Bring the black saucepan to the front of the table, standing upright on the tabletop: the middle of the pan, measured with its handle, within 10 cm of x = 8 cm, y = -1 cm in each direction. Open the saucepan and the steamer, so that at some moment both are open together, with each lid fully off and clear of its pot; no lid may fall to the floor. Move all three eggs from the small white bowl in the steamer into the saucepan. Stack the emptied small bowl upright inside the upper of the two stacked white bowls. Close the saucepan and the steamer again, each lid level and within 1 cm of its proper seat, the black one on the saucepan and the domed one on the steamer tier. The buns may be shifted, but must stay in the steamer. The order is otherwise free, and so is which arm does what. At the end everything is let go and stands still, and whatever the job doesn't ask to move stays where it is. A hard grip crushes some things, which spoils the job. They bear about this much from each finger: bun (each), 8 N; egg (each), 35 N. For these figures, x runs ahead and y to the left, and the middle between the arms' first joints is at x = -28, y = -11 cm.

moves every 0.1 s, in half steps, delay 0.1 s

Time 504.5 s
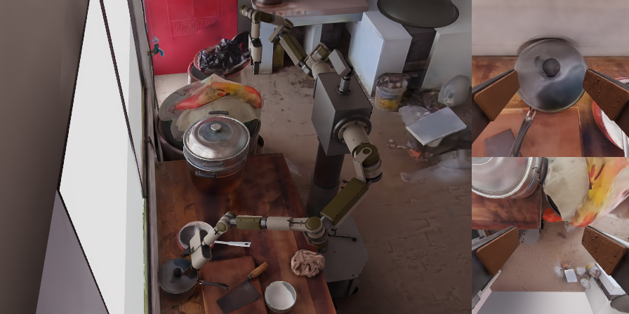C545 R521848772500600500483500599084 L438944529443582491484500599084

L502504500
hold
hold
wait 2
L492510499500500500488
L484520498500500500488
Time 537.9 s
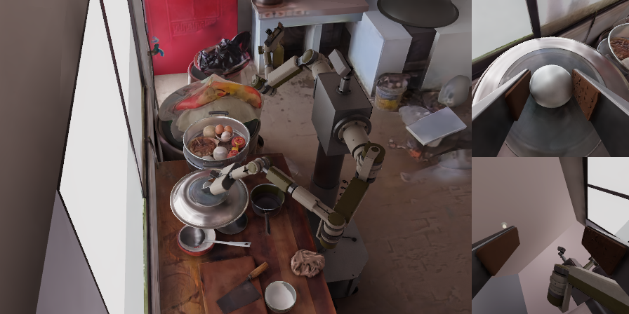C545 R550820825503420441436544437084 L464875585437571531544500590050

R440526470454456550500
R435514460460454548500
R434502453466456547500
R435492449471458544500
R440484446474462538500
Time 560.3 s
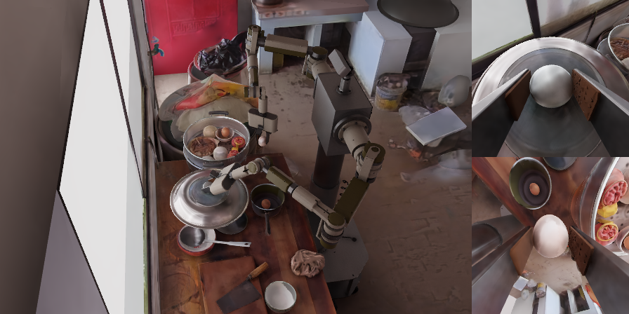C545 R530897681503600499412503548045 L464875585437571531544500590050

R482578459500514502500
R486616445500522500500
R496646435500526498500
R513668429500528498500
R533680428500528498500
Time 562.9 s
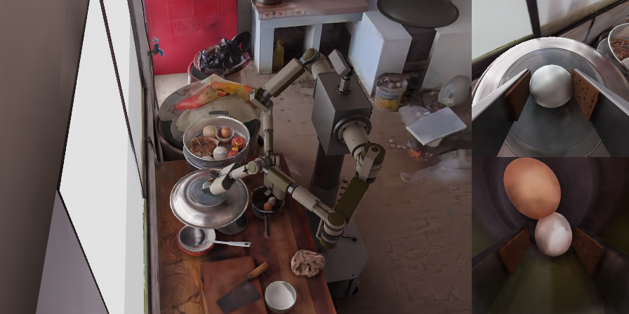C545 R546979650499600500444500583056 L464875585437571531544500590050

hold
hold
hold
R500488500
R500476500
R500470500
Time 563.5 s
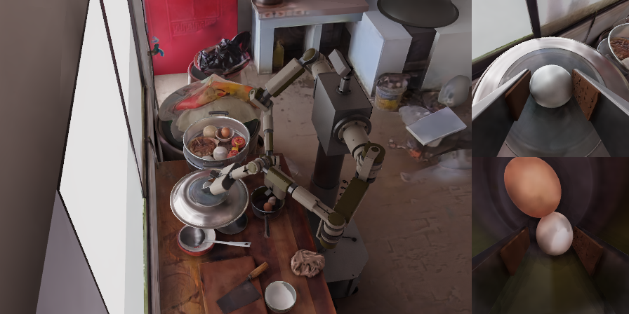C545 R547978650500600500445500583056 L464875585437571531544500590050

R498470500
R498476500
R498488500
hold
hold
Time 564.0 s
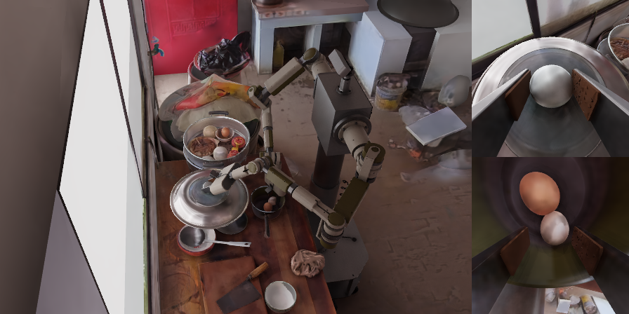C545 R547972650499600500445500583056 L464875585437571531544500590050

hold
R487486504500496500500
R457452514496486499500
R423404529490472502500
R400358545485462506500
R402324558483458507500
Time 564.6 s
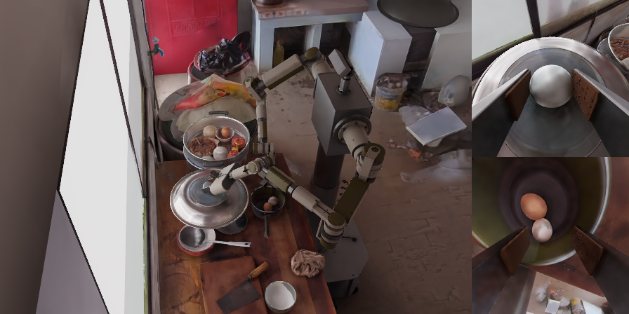C545 R537958654500600494432504573056 L464875585437571531544500590050

R421304567482456509500
R449302567484454512500
R476322563486458512500
R494362552488468510500
R499416532493482507500
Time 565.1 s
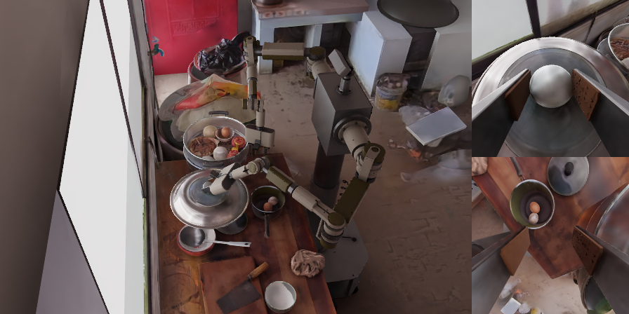C545 R525911669499598479408507539056 L464875585437571531544500590050

R498468512497494504500
R500494502
hold
hold
hold
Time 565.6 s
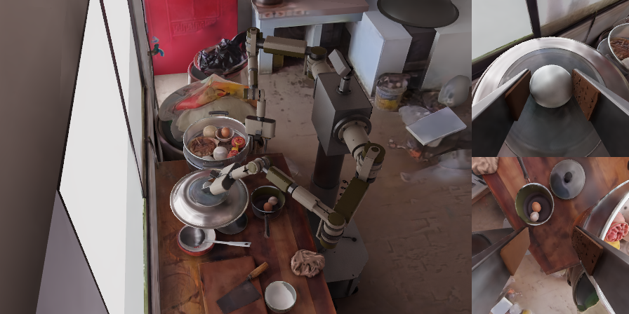C545 R525904672498597477406506534056 L464875585437571531544500590050

hold
R466502523504506501500
R385508589514522500500
R315512674525540498500
R306512733527550494500
R348508740524546490500
R413504671514532490500
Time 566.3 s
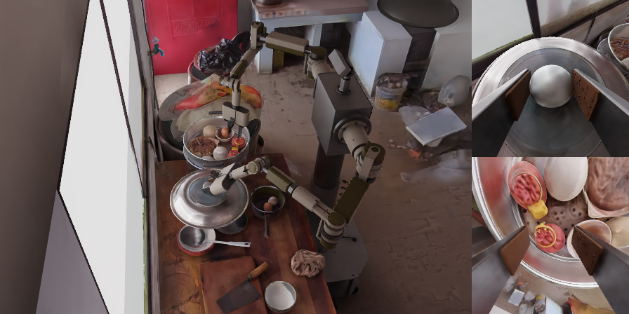C545 R491906710497600496419500558056 L464875585437571531544500590050

R469502572505514497500
R496502514
hold
hold
hold
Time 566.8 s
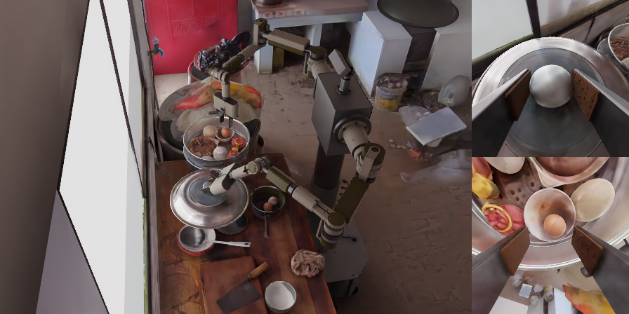C545 R483906726499600500425499566056 L464875585437571531544500590050

R498506500507486495500
R496510497513472492500
R495512491513466492500
R495514491515466494500
R495514493515468494500
R497514491515466492500
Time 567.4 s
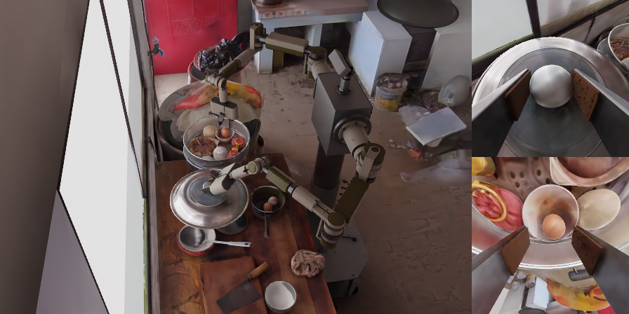C545 R482909725504599513410498544056 L464875585437571531544500590050

R497516493515466492500
R495520493515466492500
R498524498509482495495
R502528500502496498495
R503528507
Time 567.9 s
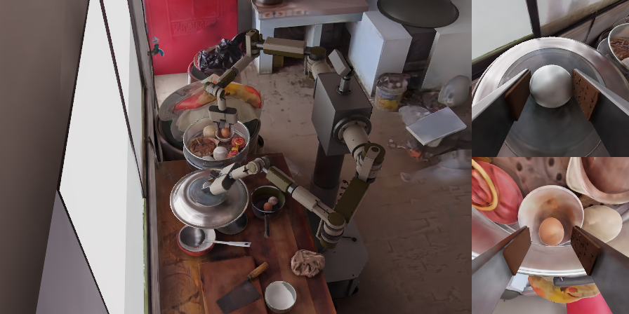C545 R482914724505597525402500520052 L464875585437571531544500590050

R503528509
R503528509
R503526507
R503524507500498498500
R501520504
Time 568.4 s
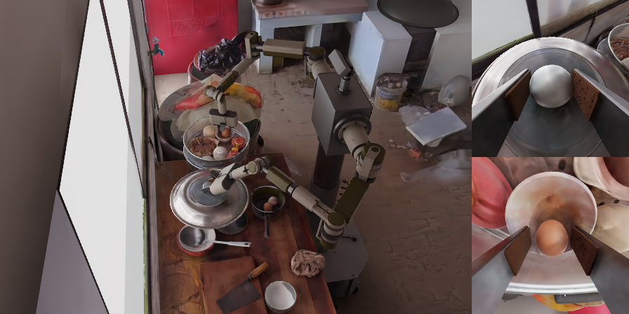C545 R482921726505597525402500520051 L464875585437571531544500590050

R502510502500500500495
R500502502500500500495
R500500500500500500494
R500500500500500500494
R500500500500500500494
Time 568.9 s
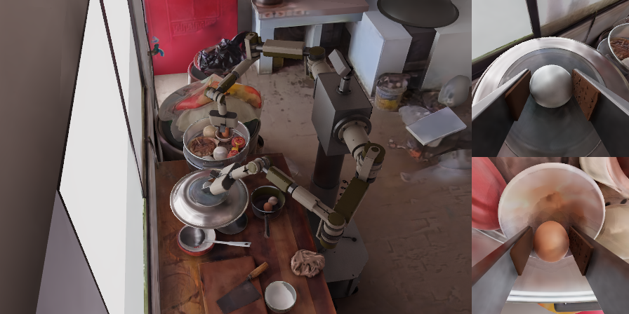C545 R482923727505597525402500520044 L464875585437571531544500590050

R500500500500500500495
R500500500500500500495
R500488498500500500507
R501476496
R499472496
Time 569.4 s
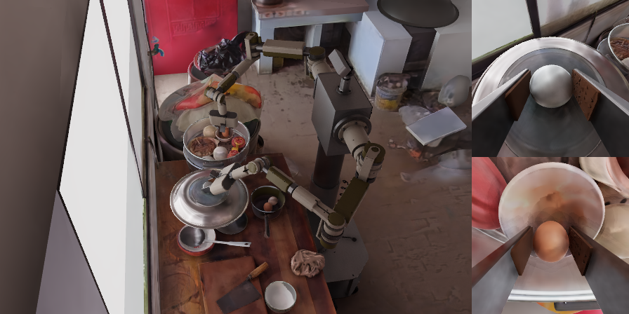C545 R482922727505597525402500520044 L464875585437571531544500590050

R499472496
R499472496
R496470497
R496476497
R498488498
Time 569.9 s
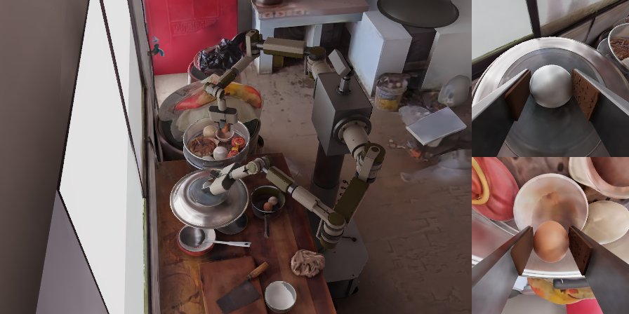C545 R482915726505597525402500520044 L464875585437571531544500590050

hold
hold
hold
R514490472
R555470407504496501500
R600448348508492501500
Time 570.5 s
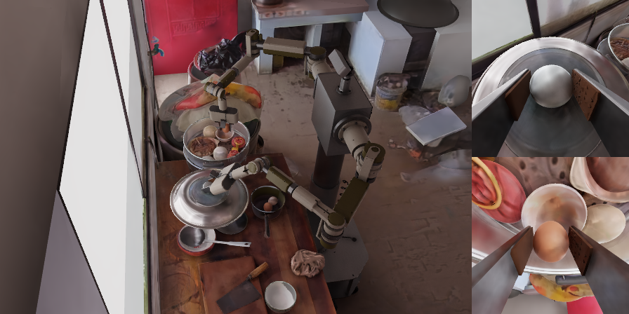C545 R485912721505596526402500521044 L464875585437571531544500590050

R633438330510490504500
R633444361509488505500
R594462413508490503500
R540484466504496501500
R507498493
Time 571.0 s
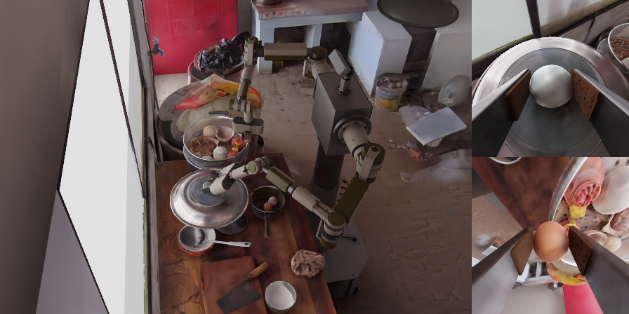C545 R512900689502594533401497513044 L464875585437571531544500590050

hold
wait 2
R549544457497498495500
R652616382490498486500
R690622369489496480500
R611560436494496487500
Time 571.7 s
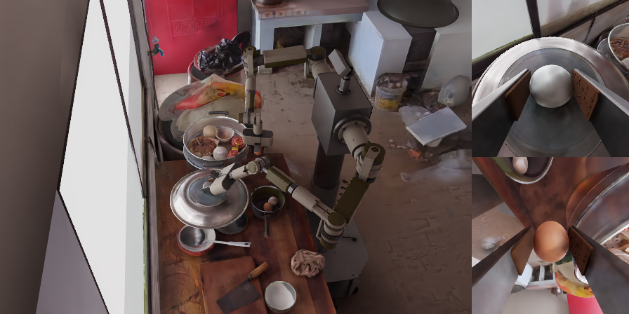C545 R531913674506596529401503514044 L464875585437571531544500590050

R526514488
hold
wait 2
R496514485498506502500
R483556451491524507500
R473608415484546510500
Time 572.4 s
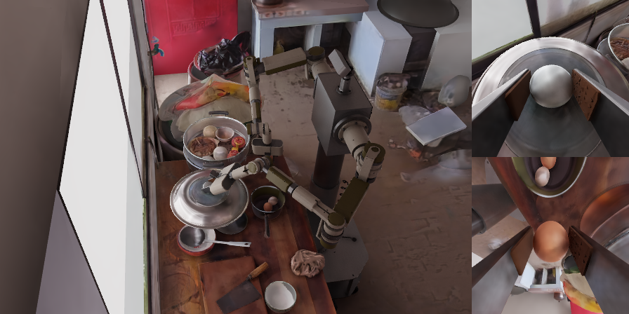C545 R538921667509596525402505518044 L464875585437571531544500590050

R465648397480560513500
R465672397479564515500
R473678413484564514500
R483666437488556510500
R496634461491542509500
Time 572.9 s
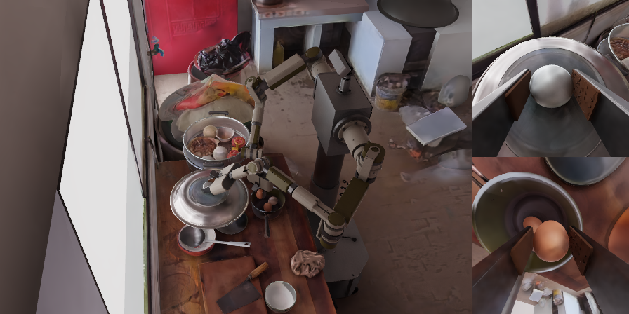C545 R527961642503600504426500567044 L464875585437571531544500590050

R503584480495524505500
R507532493498508500500
R504506499
hold
hold
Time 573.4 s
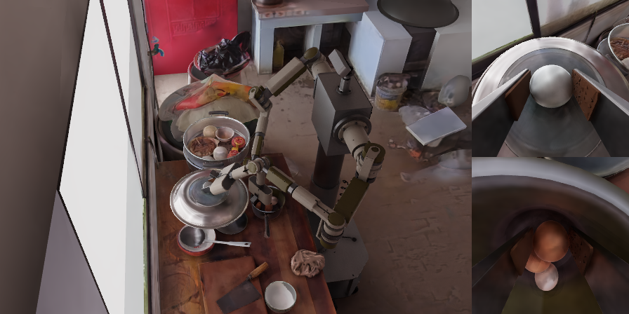C545 R527976638500600500437500578044 L464875585437571531544500590050

hold
R500506500
R500512500
R502516500
R502516500
R502508500500500500514
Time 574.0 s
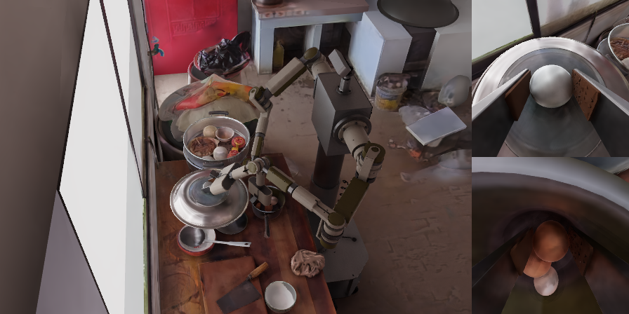C545 R527978638500600500437500578044 L464875585437571531544500590050

R500502500500500500511
hold
hold
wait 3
R500488500
R500474500
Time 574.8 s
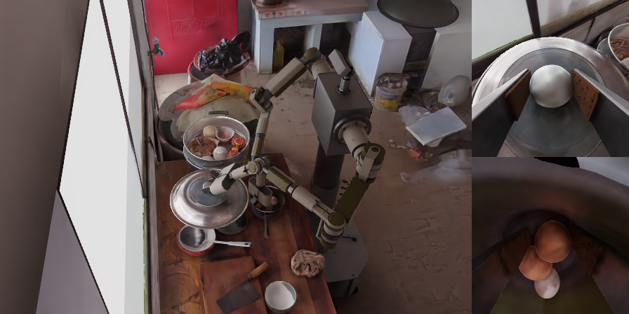C545 R527979638500600500437500578055 L464875585437571531544500590050

R500470500
R498472500
R498476500
R498488500
hold
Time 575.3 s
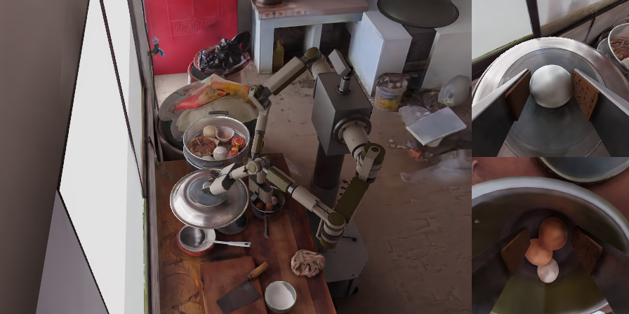C545 R527973638500600500437500578055 L464875585437571531544500590050

hold
hold
R500470502502500500500
R505400507506500499500
R511330522512496502500
R517300545517492505500
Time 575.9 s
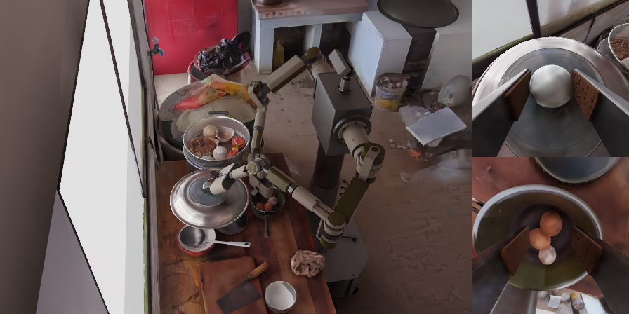C545 R529958640501600504437498578055 L464875585437571531544500590050

R523320560519490507500
R515380549515492506500
R503452519506498503500
R498490502
hold
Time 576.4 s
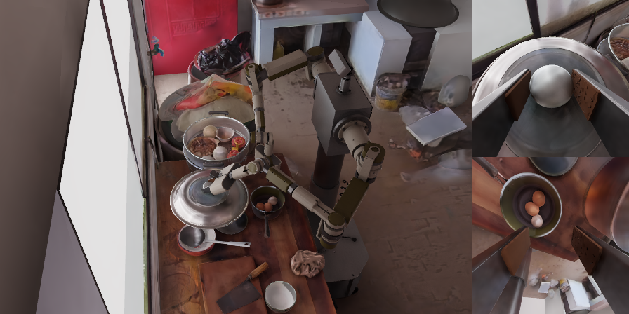C545 R533927650498599516433487573055 L464875585437571531544500590050

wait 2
R464470535503508505500
R396394611510526514500
R363328667511538518500
R393346639506532515500
R452426563501514508500
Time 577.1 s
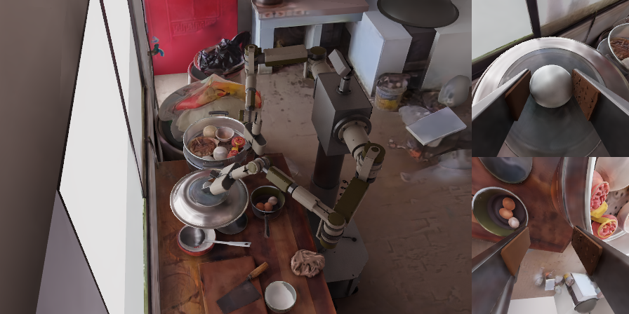C545 R515904673493597522450477583055 L464875585437571531544500590050

R490484513
hold
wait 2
R459514528502516502500
R373548602507550507500
R323578677513572510500
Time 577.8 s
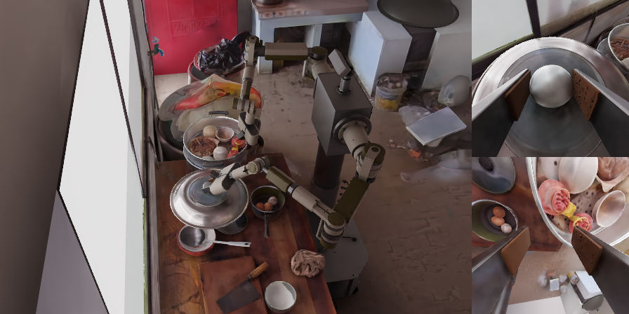C545 R504901683492597525462474589055 L464875585437571531544500590050

R367572670513560508500
R446536585506528503500
R493510517
hold
hold
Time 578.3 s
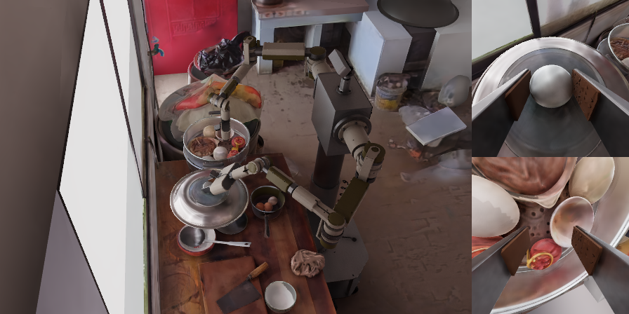C545 R482912708497594533494467594055 L464875585437571531544500590050

hold
R499510504500500500495
R499520508500500500495
R498524510500500498490
R498526510500500498490
R498528510500500500490
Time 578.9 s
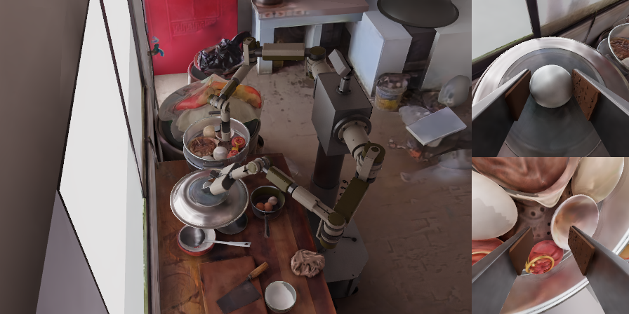C545 R482915709498595532494468594044 L464875585437571531544500590050

R500526510500500500490
R500524510500500500490
R499522508500500500490
R499518506500500500490
R501512504500500500492
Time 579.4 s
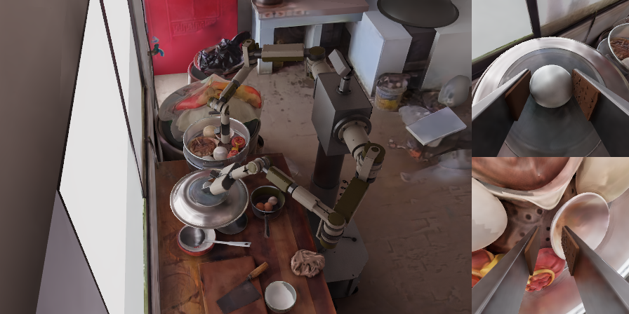C545 R482921711498595532494468594025 L464875585437571531544500590050

R502506502500500500490
R500502502500500500490
R500500500500500500491
R500500500500500500493
R500500500500500500495
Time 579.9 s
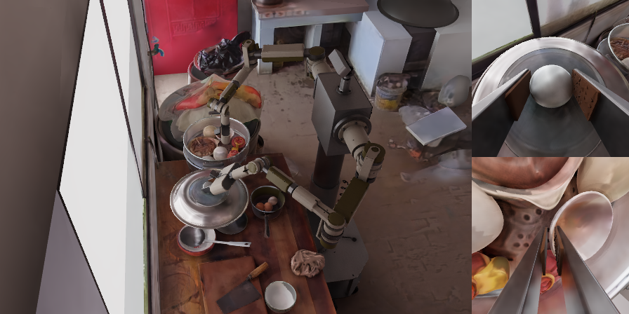C545 R482923712498595532494468594007 L464875585437571531544500590050

R500500500500500500495
R500500500500500500495
R500500500500500500495
R500488500500500500505
R500476498
R500472498
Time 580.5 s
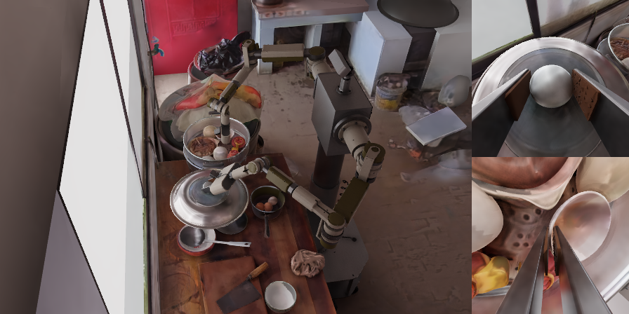C545 R482922712498595532494468594005 L464875585437571531544500590050

R498470500
R498470500
R500476500
R500488500
hold
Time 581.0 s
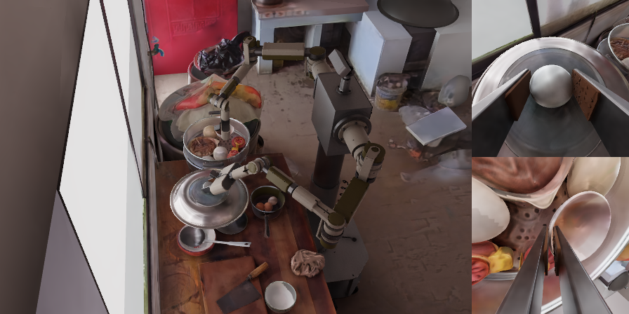C545 R482915711498595532494468594005 L464875585437571531544500590050

hold
hold
R535480483506496499500
R611440461518486501500
R659410456527478506500
R623424476525480510500
